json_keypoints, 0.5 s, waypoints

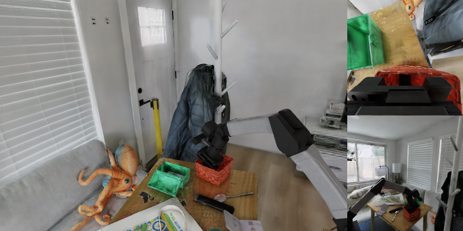R 488 -161 23, 43 3 -90, -18 -98 -12, 34. Camera 215 578 623, 49 -79 -36, -86 -50 -6
{"arm": {"points": [436.0, -164.4, 130.9, 492.5, -135.1, 25.7, 482.6, -187.4, 19.4]}}

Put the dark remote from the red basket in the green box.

{"arm": {"points": [425.1, -169.1, 188.4, 478.6, -151.2, 80.3, 470.5, -192.9, 77.8]}}
